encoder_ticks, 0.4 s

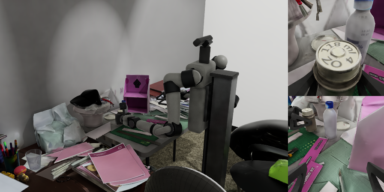R joints 43 36 21 -144 20 17 -41, 388 -155 131, 71 66 -26, 68 -73 0, 89. L joints 17 25 -4 -112 10 8 -29, 512 127 72, 79 -57 -23, -59 -81 -1, 53. Camera -665 1463 871, 56 -76 -34, -81 -59 0
2542,2455,2284,406,2280,2236,1587,89,2245,2338,2005,774,2159,2135,1722,53

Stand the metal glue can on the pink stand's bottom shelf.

2542,2455,2284,406,2280,2236,1587,89,2295,2345,1941,684,2129,2162,1766,12
